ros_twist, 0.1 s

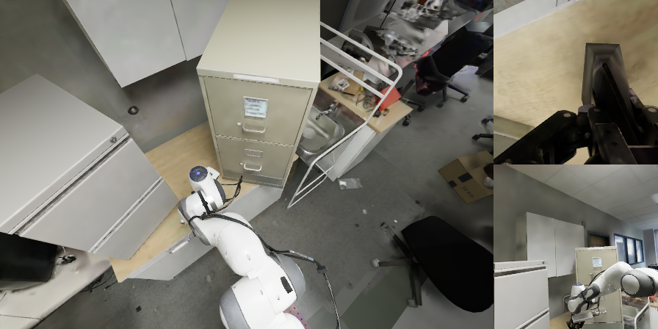R 739 -65 162, 17 -2 -99, 34 94 4, 21. Camera 284 -8 1178, 42 -28 -86, -55 -83 0

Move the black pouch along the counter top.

twist: {linear: {x: 0.014, y: -0.112, z: -0.027}, angular: {x: -0.05, y: -0.02, z: -0.10}}
gripper: {position: 0.000}
